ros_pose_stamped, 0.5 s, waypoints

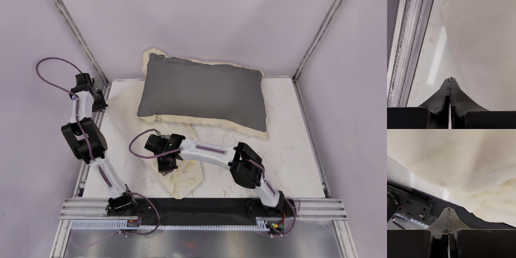R 134 155 101, 7 33 -94, 20 -93 -31, 0. L 458 490 116, 44 18 -88, 33 -94 -3, 0. Camera -141 -14 977, 49 4 -87, 1 -100 -4
right_pose: {position: {x: 0.1341, y: 0.1554, z: 0.1009}, orientation: {x: -0.980, y: -0.093, z: -0.051, w: 0.165}}
right_gripper: {position: 0.0000}
left_pose: {position: {x: 0.4578, y: 0.4901, z: 0.1156}, orientation: {x: -0.957, y: -0.157, z: -0.238, w: 0.056}}
left_gripper: {position: 0.0000}

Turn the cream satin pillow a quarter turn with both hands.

right_pose: {position: {x: 0.1116, y: 0.1932, z: 0.0916}, orientation: {x: -0.986, y: -0.027, z: -0.039, w: 0.161}}
left_pose: {position: {x: 0.5522, y: 0.5247, z: 0.1005}, orientation: {x: -0.928, y: -0.150, z: -0.334, w: 0.072}}
